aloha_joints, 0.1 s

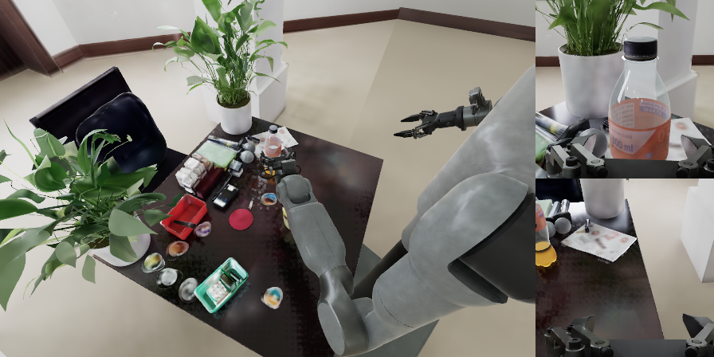R joints 43 -63 -106 137 41 -20 -18, 286 -341 236, 77 20 -60, 25 -97 -1, 89. L joints 56 -75 -5 -91 -10 17 5, 575 6 145, 82 -47 -31, -50 -87 0, 89. Camera 84 484 848, 45 -41 -79, -68 -74 0
[0.985, -1.310, -0.083, -1.587, -0.177, 0.303, 0.093, 1.00, 0.750, -1.092, -1.850, 2.399, 0.716, -0.353, -0.310, 1.00]

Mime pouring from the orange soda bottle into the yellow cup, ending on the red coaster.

[0.930, -1.340, -0.063, -1.508, -0.177, 0.287, 0.088, 1.00, 0.750, -1.092, -1.850, 2.399, 0.716, -0.353, -0.310, 1.00]
